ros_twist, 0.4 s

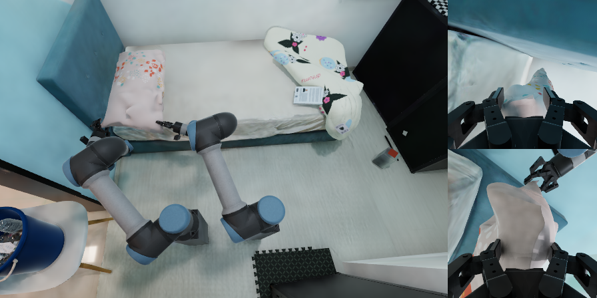R 666 378 119, 30 93 19, -59 3 80, 60. L 661 724 151, 96 6 -26, 24 28 93, 54. Camera -149 -3 1231, 46 -3 -89, -8 -100 -1

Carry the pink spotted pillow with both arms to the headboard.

right_twist: {linear: {x: 0.014, y: 0.028, z: -0.052}, angular: {x: 0.00, y: 0.00, z: 0.00}}
right_gripper: {position: 0.021}
left_twist: {linear: {x: 0.015, y: 0.029, z: -0.051}, angular: {x: 0.00, y: 0.00, z: 0.00}}
left_gripper: {position: 0.021}
